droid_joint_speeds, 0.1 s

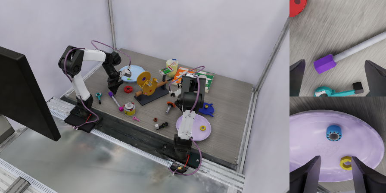R joints 16 91 58 -57 0 -50, 238 -264 66, 0 0 -100, 92 -39 0, 41. L joints -7 82 52 -50 22 49, 234 236 74, 10 -39 -91, -85 -51 12, 77. Camera -623 -412 1006, 65 33 -69, 45 -89 0

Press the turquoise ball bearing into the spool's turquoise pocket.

[0.00, 0.01, -0.01, 0.01, 0.00, 0.00, 0.54, -0.10, 0.46, 0.42, -0.05, -0.37, -0.60, 0.13]
